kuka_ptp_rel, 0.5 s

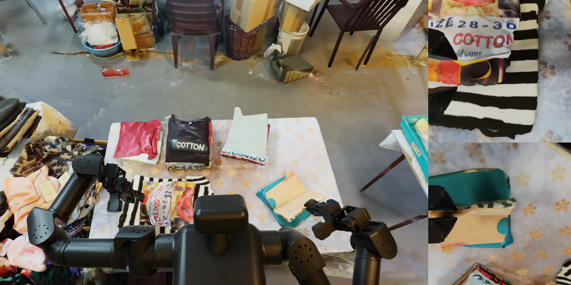R joints -121 -156 105 -135 2 -44 86, 192 -409 173, 44 22 -87, 77 40 49, 9. L joints -41 86 -44 -104 -20 -73 -61, 283 353 92, -1 -26 -97, 3 97 -26, 40. Camera -132 26 1276, 52 -3 -86, -5 -100 1

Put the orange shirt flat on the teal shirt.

R: PTP_REL {A1 1.87, A2 -2.51, A3 7.66, A4 6.19, A5 14.11, A6 -7.20, A7 -5.37}
R: GRIP(0.0)
L: GRIP(39.9)
